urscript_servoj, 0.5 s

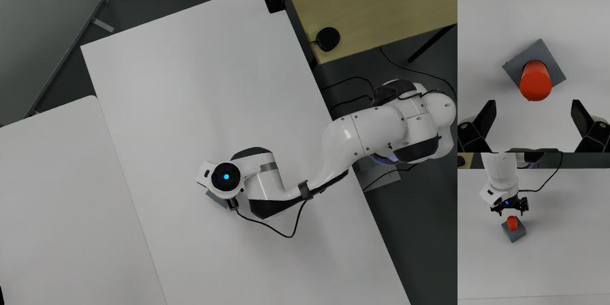R joints 4 19 -6 -87 2 108 -3, 669 -7 179, 1 1 -100, 2 -100 -1, 86. Camera 687 84 1504, -5 -15 -99, -94 33 0
servoj([0.0770, 0.3281, -0.1033, -1.5187, 0.0279, 1.8882, -0.0558])
rq_move(0)

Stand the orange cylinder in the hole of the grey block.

servoj([0.0733, 0.3541, -0.1042, -1.4536, 0.0263, 1.8408, -0.0482])
rq_move(1)
